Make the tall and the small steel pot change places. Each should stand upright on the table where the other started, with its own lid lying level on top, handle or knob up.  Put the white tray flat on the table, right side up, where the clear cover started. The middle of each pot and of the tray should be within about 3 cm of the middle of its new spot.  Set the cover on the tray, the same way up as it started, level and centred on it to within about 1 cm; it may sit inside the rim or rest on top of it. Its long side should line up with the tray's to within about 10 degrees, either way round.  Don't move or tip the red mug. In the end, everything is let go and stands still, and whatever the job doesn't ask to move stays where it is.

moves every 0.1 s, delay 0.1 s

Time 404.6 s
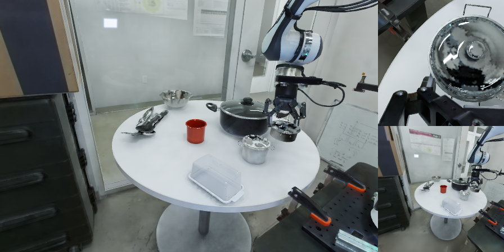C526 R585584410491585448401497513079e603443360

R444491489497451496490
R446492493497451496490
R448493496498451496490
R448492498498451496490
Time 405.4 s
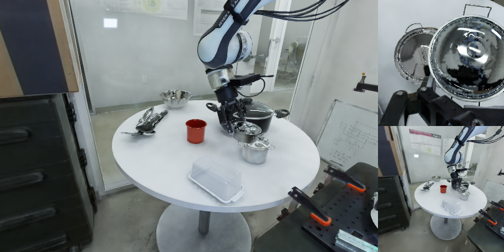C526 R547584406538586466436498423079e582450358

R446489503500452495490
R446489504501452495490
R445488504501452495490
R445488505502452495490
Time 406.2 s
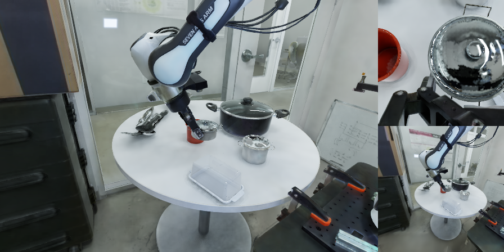C526 R510585405550586514531498405079e566460352

R438495508504452498490
R439501507504453498490
R445519506504458498490
R450536506504462498490
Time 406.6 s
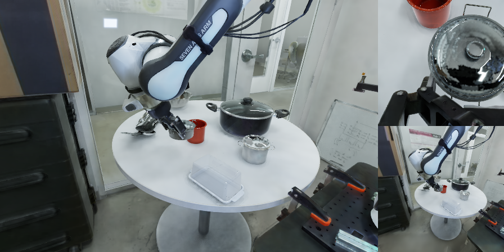C526 R491587405536586537572499431079e561464349

R458546506503469499490
R464549506503474499490
R474542508504483499490
R481533509504490499490
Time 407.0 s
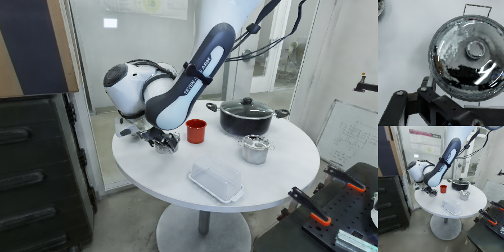C526 R480603404523586545590499456079e556473350

R486518509505494500490
R488507509505496500490
R491499508505497500490
R493497506505497500490e495505495
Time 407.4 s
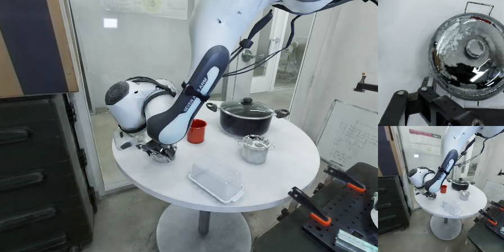C526 R478611405522586546592498461078e553479352

R493497506505498500490
R494497505504498500490
R495497505504498500490
R495497505504498500490
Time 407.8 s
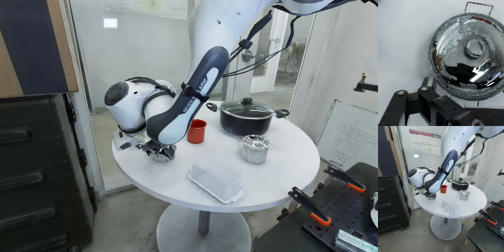C526 R477611405521586547592498461078e553480351

R495497504504499500490
R495497504504499500490
R496497504504499500514
R496497504504499500500
R496497504504499500500
R496496504504499500500
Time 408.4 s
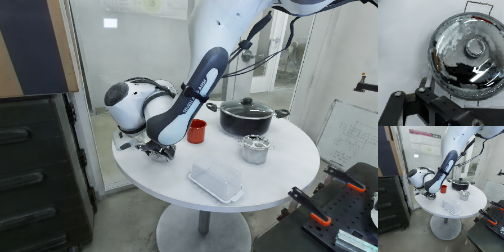C526 R477612405521586547592498462082e552480351

R495493504504499501500
R496492503503499501500
R498493502
R500495502
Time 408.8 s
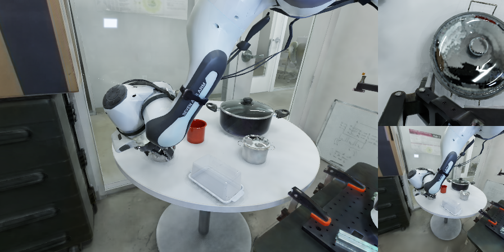C526 R476612406520584550593499463082e552481351

R502496501
R503497500
R499495490
R495493481
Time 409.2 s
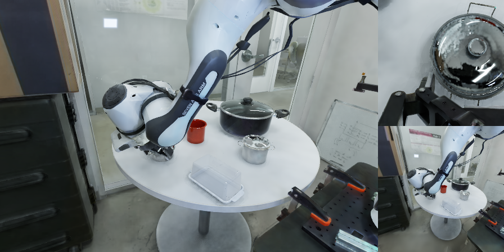C526 R475611407520584551593500463082e551481350

R497485475500502500500
R502478472500504499500
R521461480499509498500
R538447487498514498500
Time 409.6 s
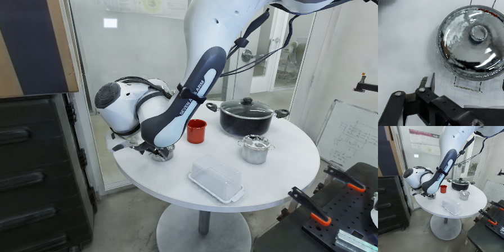C526 R472607402519583552593503462082e552478348

R562445495497521498500
R580448498496527498500
R595465499496532498500
R603481498496534498500
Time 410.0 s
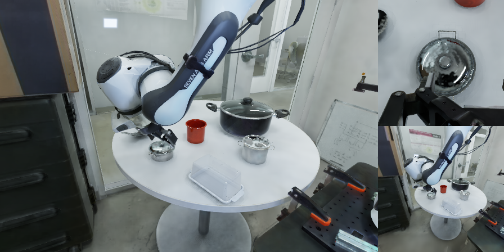C526 R485593403529583548583503445082e558467347

R606492497496536499500
R606497496496536499500
R604497496496536499500
R601495495496536500500
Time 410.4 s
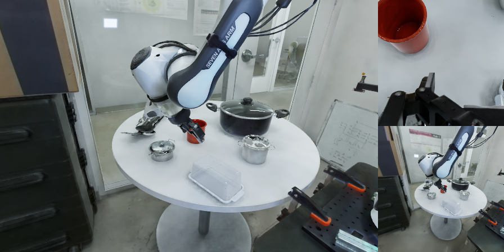C526 R513590407544583535559503419082e567457349

R595494494497535500500
R590493493497534501500
R570494491497527501500
R553495489497521502500
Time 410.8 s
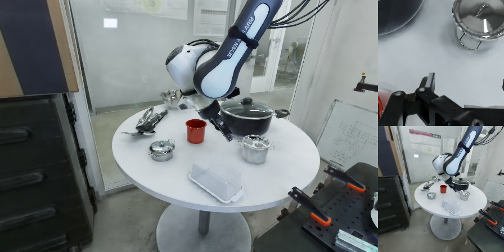C526 R540590410553583517528502404082e576451351

R530496486497513502500
R514498485497507502500
R505499485497504502500
R501500487497502502500
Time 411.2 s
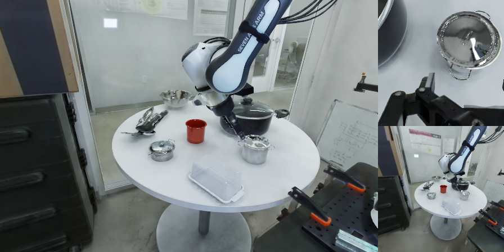C526 R551589410555583511516502401082e580448352

R501500488497502502500
R501500488497502502500
R501499490
R500499493
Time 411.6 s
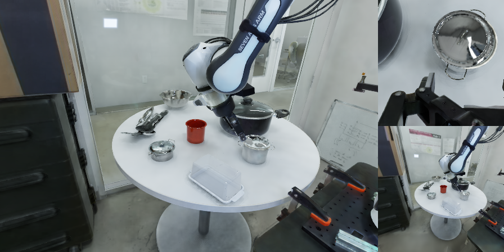C526 R551589409554583509514501401082e581447352

R500499496
hold
hold
hold
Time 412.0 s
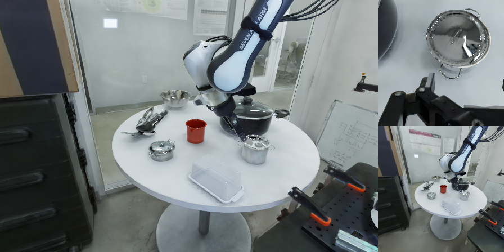C526 R551588407554584508513500401082e581447351

hold
hold
hold
hold
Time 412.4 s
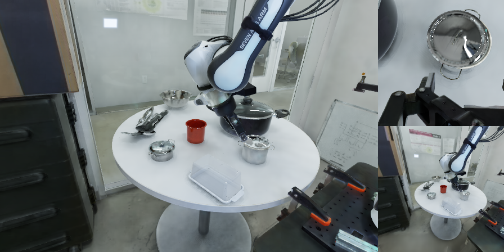C526 R551588407554584507514500401082e582446351

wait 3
R500502503500503499491
R499504506500507499491
R500515507500508499494
R501526509501508499500
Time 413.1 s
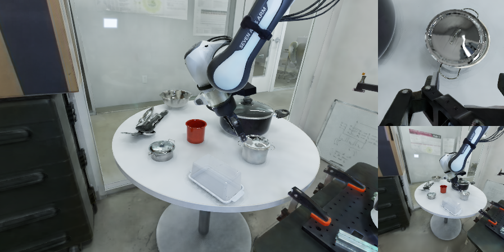C526 R551589407553585505511499401072e581447352

R502541508501506498500
R501552508502504498500
R505550507502503498500
R509545508502502498500
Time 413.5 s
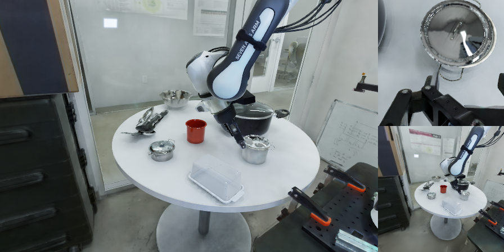C526 R552598407553585502507498400072e579451356

R516531511503502498500
R520519513504501498500
R529509512504502498500
R536504509504503498500
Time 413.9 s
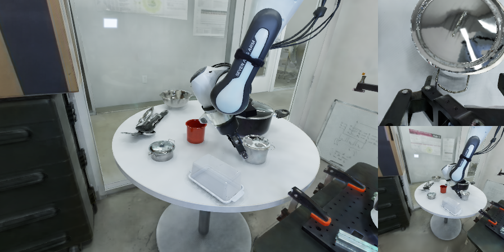C526 R556607407553585500505496400072e576456360

R546502505504505498500
R553500502504507498500
R557497500504507499500
R558495499504508499500
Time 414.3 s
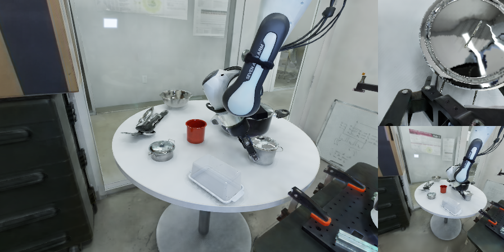C526 R568610408554584497500496400072e578456362

R558494498504508499500
R556493498504508499500
R547493498504506499500
R538493498504505499500
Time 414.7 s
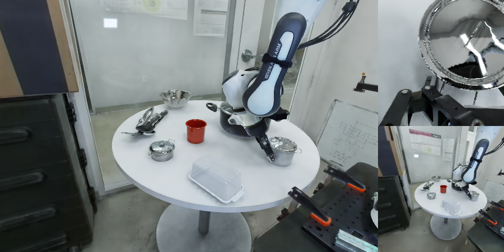C526 R584610408554584493491497400073e584453363

R524494499503503499500
R513494500503501499500
R507495501503500498500
R505495502503499498500
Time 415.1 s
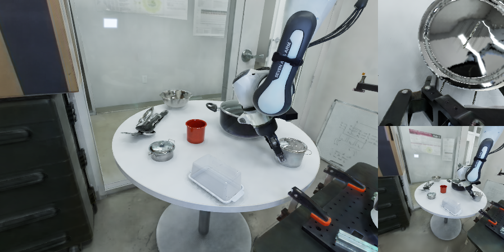C526 R591609407553584491488497401073e587451363

R505496503503499498500
R505496503503499498500
R504496502503500498500
R503496502
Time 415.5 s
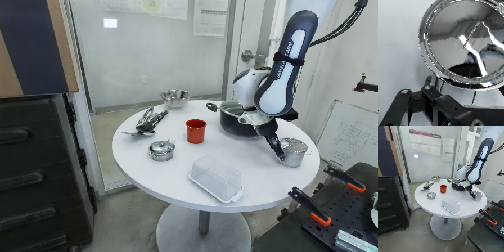C526 R591609407554584492488498401073e587451363

R502497501
R501498501
hold
hold
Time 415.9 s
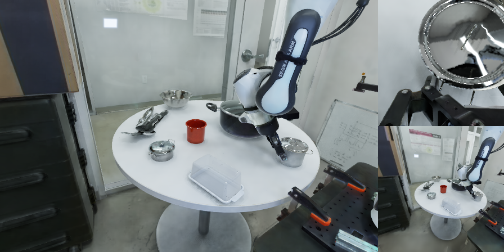C526 R592608407554584493488500401073e587450362

hold
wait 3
R490498501
R481496502
R474485503
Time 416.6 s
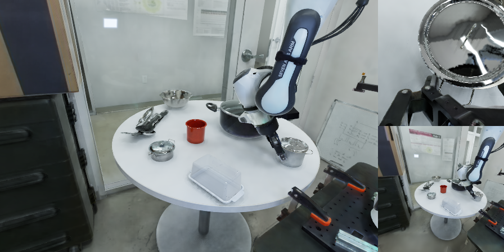C526 R591608407554584494488500401073e587450362

R470474503
R473455501499502501509
R478440499499503502509
R469445493499507506506
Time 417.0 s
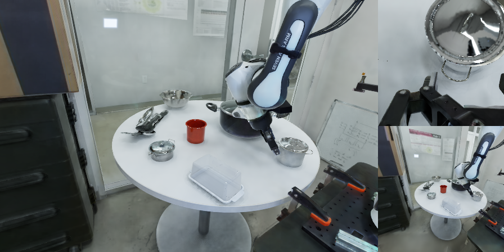C526 R585601409555583495489502401079e587447358

R458455488498510509500
R439474480499514514500
R425488476500517516500
R414497475501520517500
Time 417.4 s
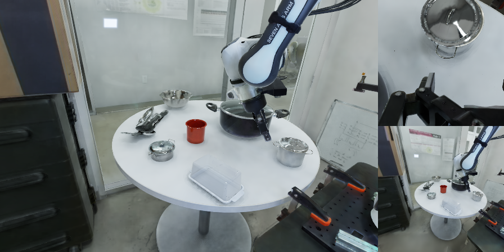C526 R572588406546588492478503403082e593441350

R408502478503522518500
R406504480505523518500
R405505482506523518500
R405506483507524518500
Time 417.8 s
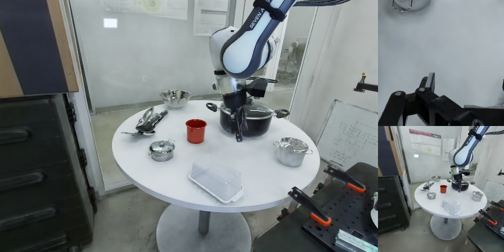C526 R547586399528595489458502409082e591440347

R404507483508524517500
R409513484508523516500
R413519485508522514500
R431525489506517511500
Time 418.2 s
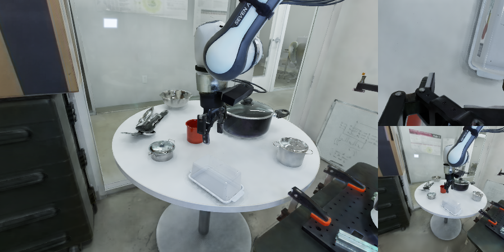C526 R521586393509599496438502421082e586442345

R447528493504513508500
R466523500501508505500
R480517505500505503500
R487511508500503502500
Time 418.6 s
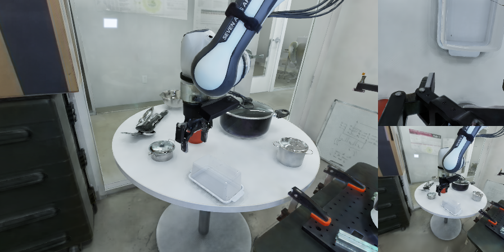C526 R508591389502600500430501429082e579445345

R490507507500503502500
R491505506
R491506504
R492506503
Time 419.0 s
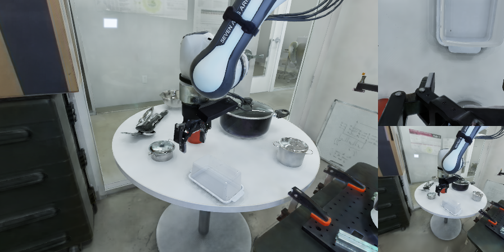C526 R507592390501600501428501430082e578446346

R494505502
R497504501
R499501500
hold
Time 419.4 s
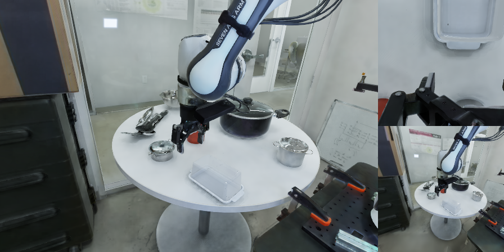C526 R505594391500600500427500431082e576448347

R500498499
R501498499
R501498499
R502498499
R502498500
R502498500
R502498500
R502498500
R501498499
R501498499
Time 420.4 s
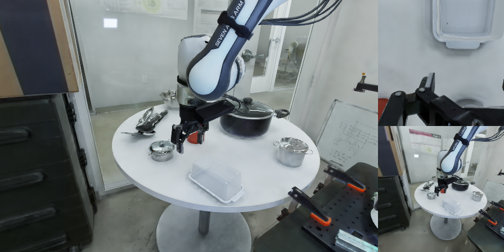C526 R505594391500600500427500431082e576448347

R501499499
R502499499
R502500499
R502500498
R502508498499500499492
R503516498499500499492
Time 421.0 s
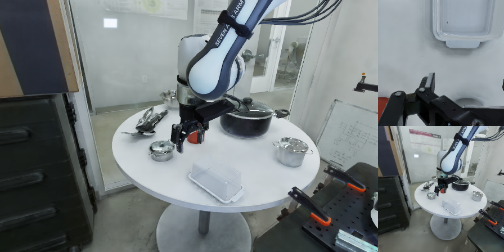C526 R505594391500600500428500431080e576448347

R502530497499499500495
R501542498
R501550497
R502552496
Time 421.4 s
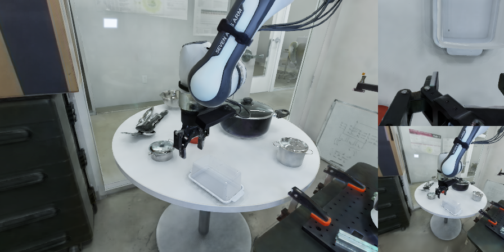C526 R506599390500600500428500430073e574450348

R504541493
R505530491
R503517494
R500509496
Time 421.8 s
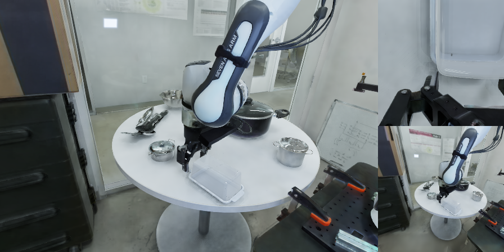C526 R509610387501600499428500430073e570455351

R498505499
R498504500
R498504500
R498505500
R498505500
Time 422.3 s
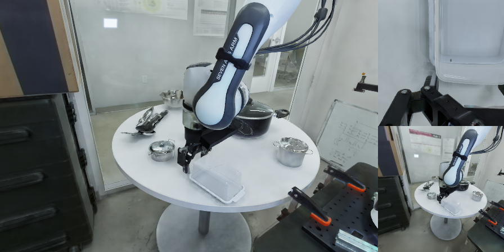C526 R509611387500600499428500430073e569456351

R498505499
R499504500
R499502500
hold
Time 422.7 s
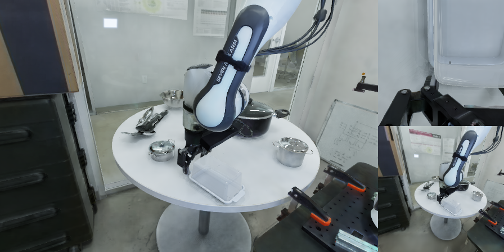C526 R509612387500600499429499430073e569456351

hold
hold
hold
hold
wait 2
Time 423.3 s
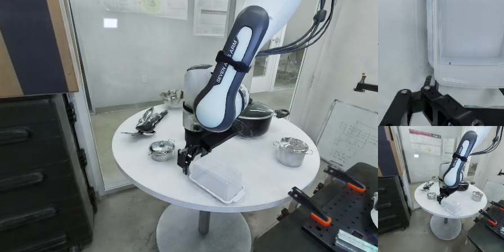C526 R509612387500600499428499430073e569456351

hold
hold
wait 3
R500501500500500499460
R500501500500500499460
